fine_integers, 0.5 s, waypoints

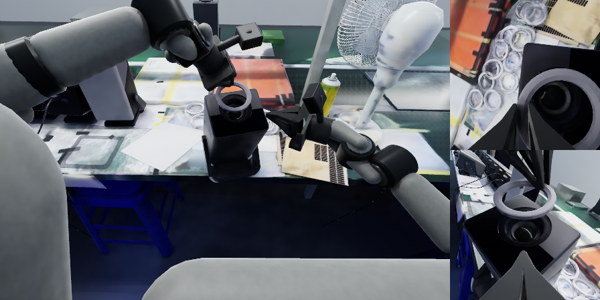R 485 -46 269, 50 86 -6, 83 -47 30, 0. L 551 53 321, 51 -41 -76, -85 -34 -40, 11. Base. Camera 64 58 585, 70 0 -72, 0 -100 0
48514,-4619,26940,-15576,-12357,-17390,0,55143,5277,32139,23183,-18041,10975,1060,0,0,0

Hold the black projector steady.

48633,-3826,27086,-15287,-12359,-17564,0,54888,4267,31932,23077,-18171,11022,0,0,0,0
